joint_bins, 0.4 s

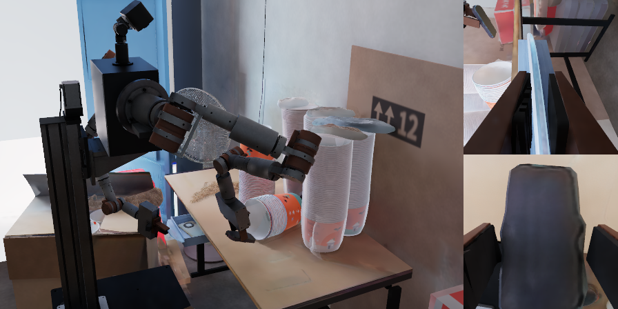R joints -31 56 -9 -123 36 81 101, 273 -279 130, 28 9 -96, 12 -99 -6, 59. L joints -51 -94 119 -62 29 -49 93, 104 126 -34, 50 -85 -15, -9 12 -99, 9. Camera -334 -1717 992, 35 87 -34, 93 -37 0

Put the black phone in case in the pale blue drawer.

110 161 144 155 112 136 113 194 128 128 128 128 128 128 128 15
